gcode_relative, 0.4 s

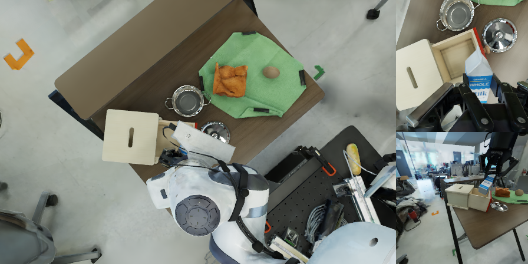R 586 200 176, 28 -9 -96, -86 -46 -21, 39. Camera 564 174 1003, 6 -5 -100, -61 -80 0

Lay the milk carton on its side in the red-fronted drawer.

G91 G1 X30.9 Y-11.4 Z1.7 A8.2 B6.2 C-12.1 S0.1
